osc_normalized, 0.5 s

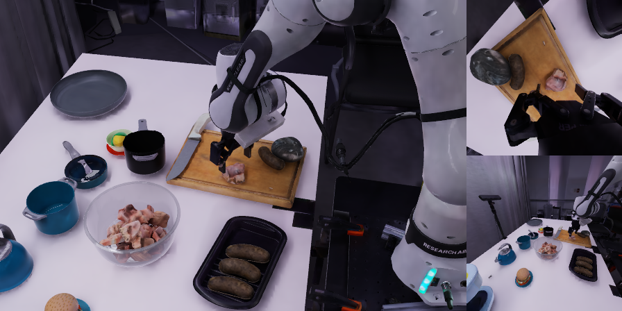R 455 -270 62, -1 0 -100, 60 80 0, 86. Camera 260 712 970, 15 -74 -66, -98 -20 0

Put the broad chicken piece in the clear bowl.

[-0.002, 0.000, -0.124, 0.000, 0.000, 0.000, -0.96]
